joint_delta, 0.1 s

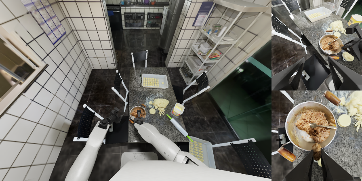R joints -6 -11 49 74 -55 -27 -50, 458 15 121, 47 -6 -88, 0 -100 7, 19. L joints -16 23 -8 -94 2 17 26, 481 211 235, 67 -45 -59, -58 -81 -3, 70. Torso joints -30. Base. Camera 159 61 1050, 59 0 -80, 0 -100 1

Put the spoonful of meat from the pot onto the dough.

R529491513532509497482498 L495518485515500458530495 B500500500
